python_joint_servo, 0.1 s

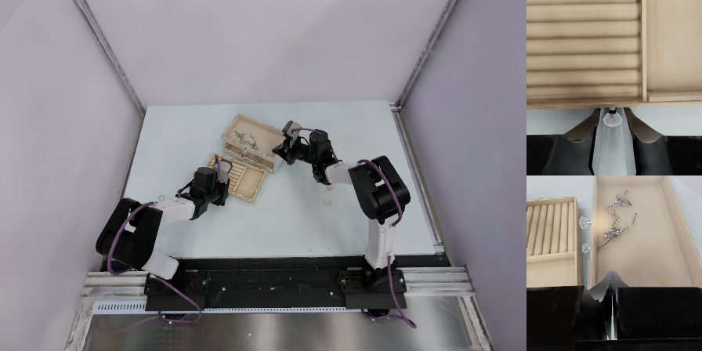R joints 23 113 58 43 -36 -9, 437 -16 121, 50 85 -18, 86 -50 3, 0. L joints -22 87 30 13 2 2, 316 175 25, 66 -30 -69, -41 -91 0, 18. Camera -177 4 972, 51 2 -86, -1 -100 -3
right.servo_j([0.397, 1.972, 1.015, 0.744, -0.624, -0.154])
right.gripper.move(0.000)
left.servo_j([-0.380, 1.518, 0.524, 0.227, 0.031, 0.033])
left.gripper.move(0.018)

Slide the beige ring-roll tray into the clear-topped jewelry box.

right.servo_j([0.397, 1.985, 1.017, 0.697, -0.631, -0.165])
left.servo_j([-0.392, 1.506, 0.528, 0.280, 0.035, 0.036])
left.gripper.move(0.000)
